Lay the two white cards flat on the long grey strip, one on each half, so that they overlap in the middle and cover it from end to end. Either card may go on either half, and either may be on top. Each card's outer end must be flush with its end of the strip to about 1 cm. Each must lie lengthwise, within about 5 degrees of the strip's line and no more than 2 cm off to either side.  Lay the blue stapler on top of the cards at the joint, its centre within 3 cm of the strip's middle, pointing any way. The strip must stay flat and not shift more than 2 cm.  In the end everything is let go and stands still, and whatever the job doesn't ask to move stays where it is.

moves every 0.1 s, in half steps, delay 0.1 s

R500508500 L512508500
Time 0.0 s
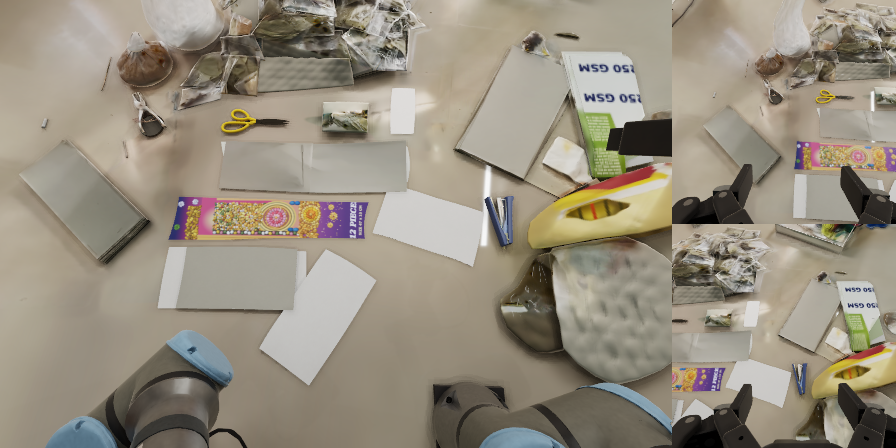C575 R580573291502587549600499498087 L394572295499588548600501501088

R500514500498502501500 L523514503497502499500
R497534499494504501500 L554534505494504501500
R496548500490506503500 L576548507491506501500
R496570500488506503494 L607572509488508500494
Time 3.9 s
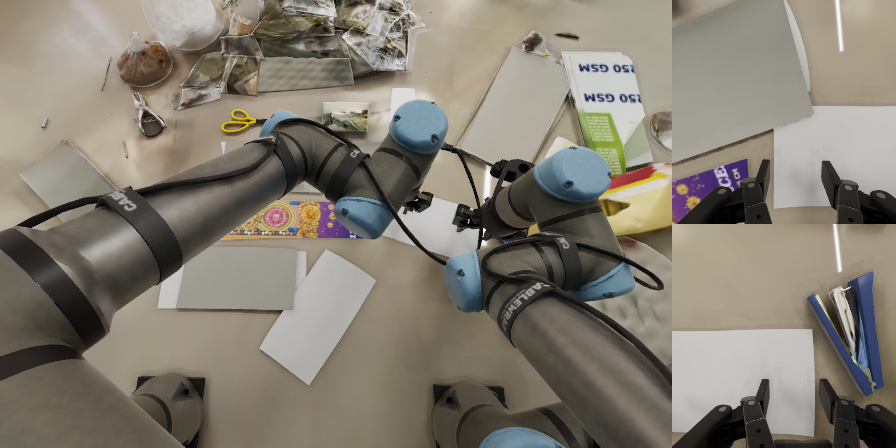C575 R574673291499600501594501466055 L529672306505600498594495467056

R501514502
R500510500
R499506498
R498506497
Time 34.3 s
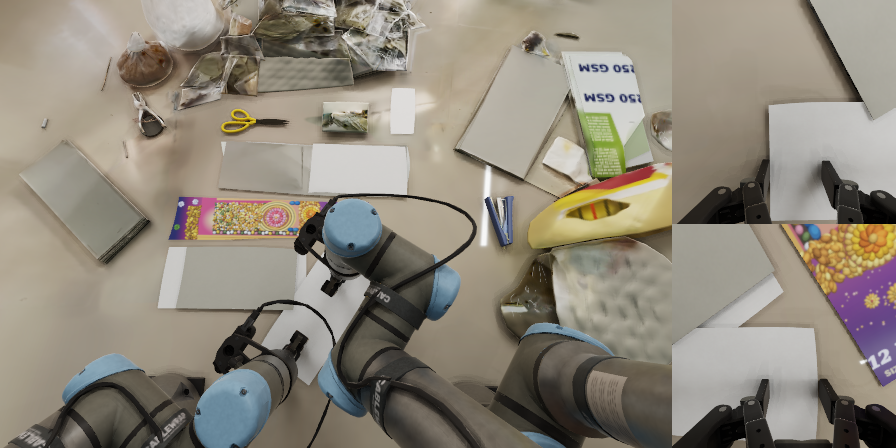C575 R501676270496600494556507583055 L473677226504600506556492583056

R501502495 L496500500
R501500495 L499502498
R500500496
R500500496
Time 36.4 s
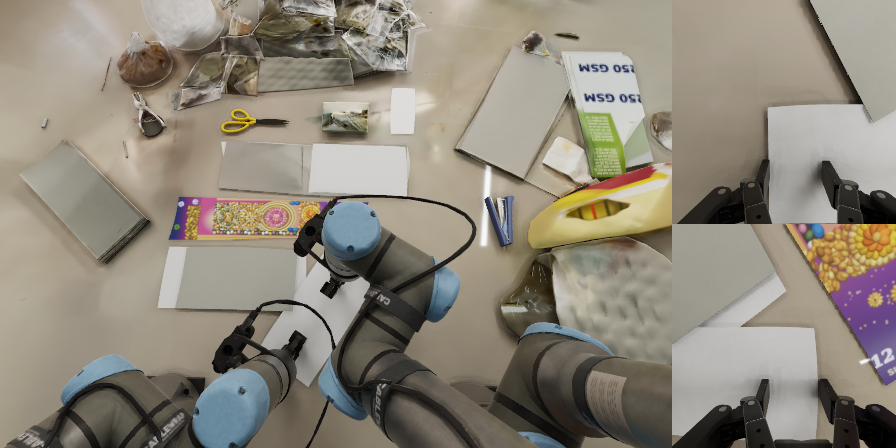C575 R501676269496600495556507583055 L473677226504600506556493583056

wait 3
R502502499
R503504498
R502504496
R501504495
R499502494
R499500494
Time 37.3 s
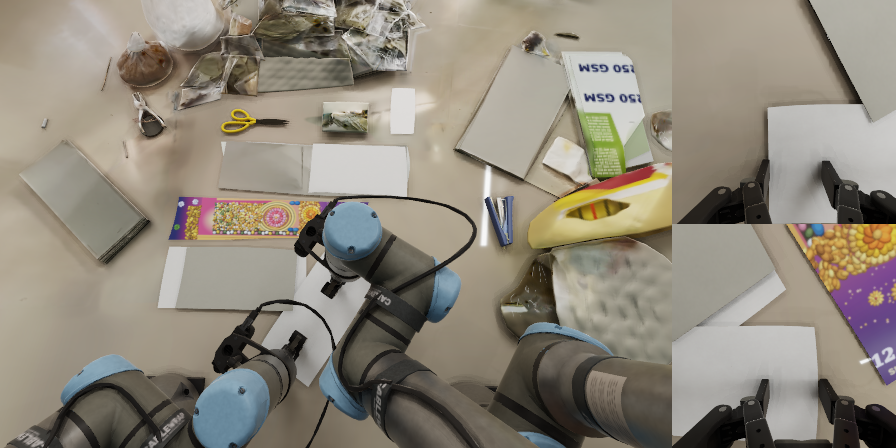C575 R501676269496600494556507583055 L473677226504600506556493583056

R500500496
R500500496
R500500496
hold
hold
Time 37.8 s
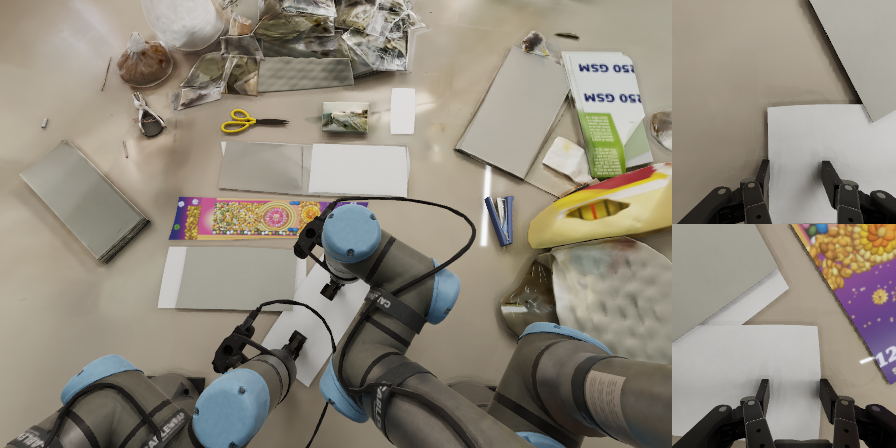C575 R501676268496600495556507583055 L473677226504600506556493583056

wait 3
L501498502
R498498497 L501496502
R498494497499500498500 L502494503499500498500
R497492495498500497500 L502494503498500497500
R496488498493500492500 L503490505495500491500
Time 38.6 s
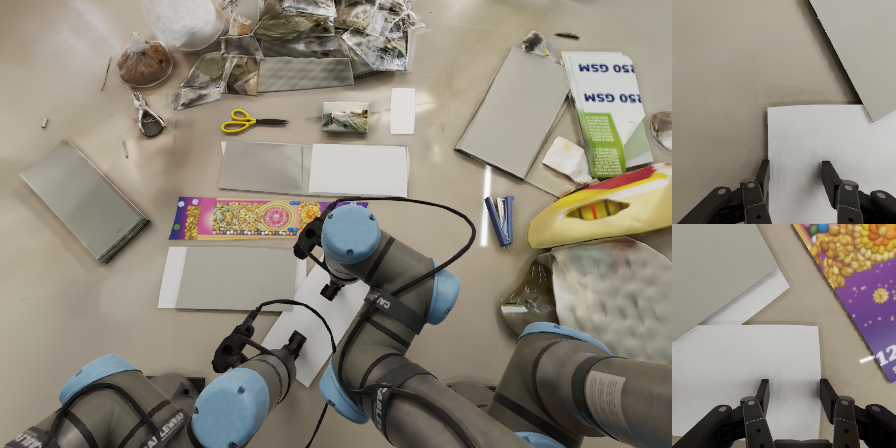C575 R501676268497600494556507583055 L473676226504600505556493583056

R496488498488500488500 L504488502494500485500
R496486498485500486500 L502484503491500480500
R495486496484500484500 L501484502490500478500
R497486495485498483500 L502484503488500479500
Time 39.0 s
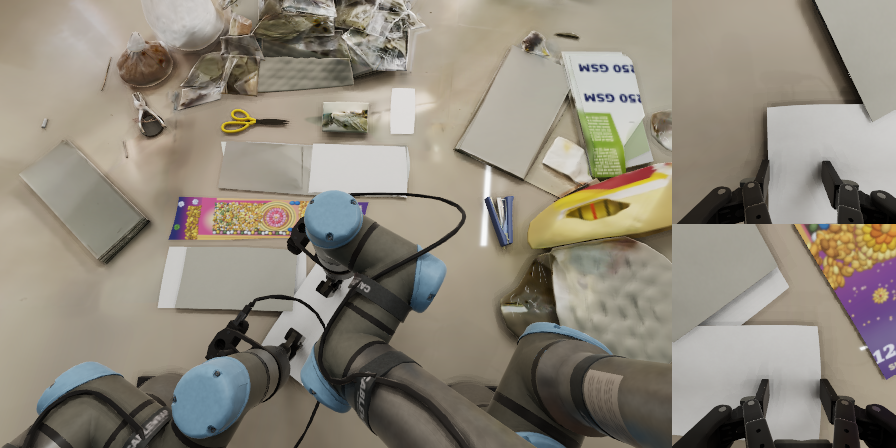C575 R501673268506599487557508582055 L473674226515599499555493583056

R498486497487498482500 L504486502489500481500
R505490493490500487500 L511488498492500486500
R510494489493500492500 L516492495497500490500
R518498483 L524496490
